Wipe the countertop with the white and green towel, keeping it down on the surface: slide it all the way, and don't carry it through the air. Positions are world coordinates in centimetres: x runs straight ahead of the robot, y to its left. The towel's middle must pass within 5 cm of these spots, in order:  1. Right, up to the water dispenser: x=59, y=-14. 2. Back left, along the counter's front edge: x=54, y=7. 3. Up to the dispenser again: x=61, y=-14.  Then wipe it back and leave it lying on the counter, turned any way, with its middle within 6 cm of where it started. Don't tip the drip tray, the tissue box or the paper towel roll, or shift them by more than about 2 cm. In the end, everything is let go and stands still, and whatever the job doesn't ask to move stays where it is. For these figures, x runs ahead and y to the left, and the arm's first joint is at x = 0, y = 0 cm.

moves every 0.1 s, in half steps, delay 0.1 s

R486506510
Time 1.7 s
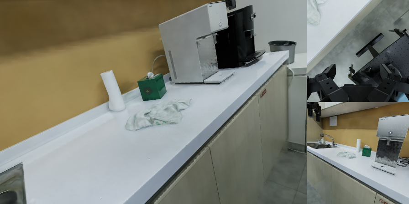C518 R561495359499600499600501499085

R472512519500496500500
R451522534500492500500
R440526541500490500500
R422536553500490500500
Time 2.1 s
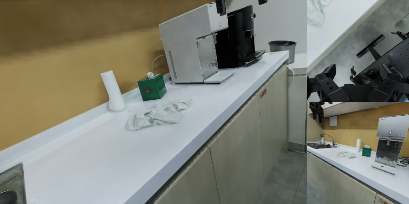C518 R556496362499600499600501501085

R413542560500488500500
R401552569500486500500
R394558572500484498500
R389568576500484498500
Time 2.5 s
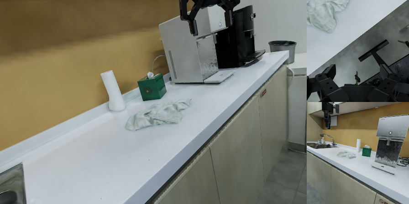C518 R539505375499600499600501510085

R387574578500484498500
R389582578500484500500
R389586576500482500500
R397592570500482500500
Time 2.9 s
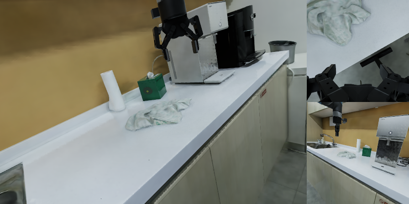C518 R521516387500600499598500518085

R403594566500484500500
R415594557500486500500
R424590551500486498500
R438582541500488498500
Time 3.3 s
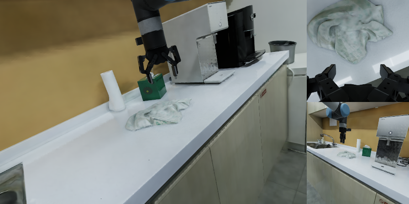C518 R501534401500600500596500529085

R447576535500488498500
R461560526500492500500
R470550520500492500500
R486528510
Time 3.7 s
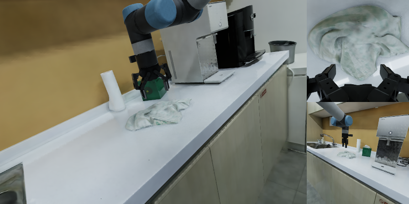C518 R492547407500600500594500535085

R494516501
R500504498
hold
hold
R501504496
R501504498
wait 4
R502516508499500502500
R502532516497502505500
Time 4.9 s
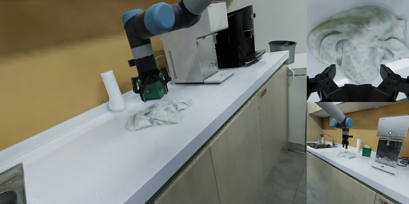C518 R490550408500600500593500537085

R501554520496502509500
R501564520495502512500
R501564512496500511500
R502556508496500511500
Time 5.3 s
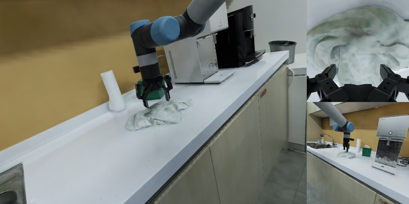C518 R490557411495600498593505536085

R500544502499500506500
R501538504
R500530502
R500530502
